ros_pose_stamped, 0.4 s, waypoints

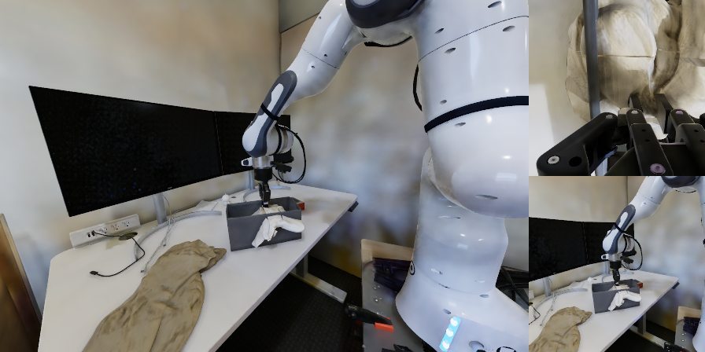R 496 -184 123, -2 1 -100, -62 78 2, 20. Camera 184 417 407, 45 -87 -22, -89 -45 -4
pose: {position: {x: 0.4960, y: -0.1845, z: 0.1226}, orientation: {x: 0.329, y: -0.944, z: -0.006, w: 0.008}}
gripper: {position: 0.0200}

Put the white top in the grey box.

pose: {position: {x: 0.4952, y: -0.1850, z: 0.1034}, orientation: {x: 0.335, y: -0.942, z: 0.001, w: 0.000}}
gripper: {position: 0.0033}
